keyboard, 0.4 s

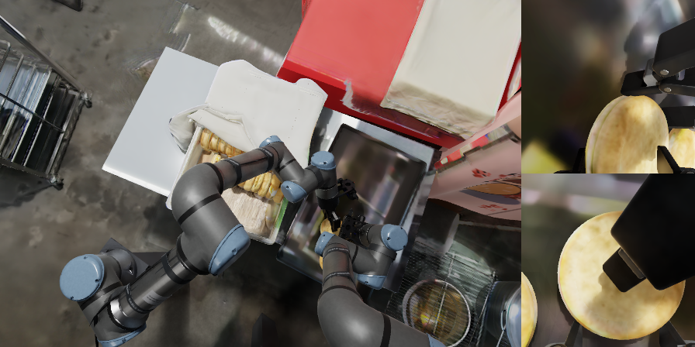R 314 1329 64, -25 96 8, 32 0 95, 63. L 264 1314 98, 21 78 -59, 26 -63 -73, 58. Camera 1346, 0 98 22, 100 0 0

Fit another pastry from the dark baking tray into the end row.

R> d1 r1 s1 i3 j12 x1 L> a6 r19 s8 x7
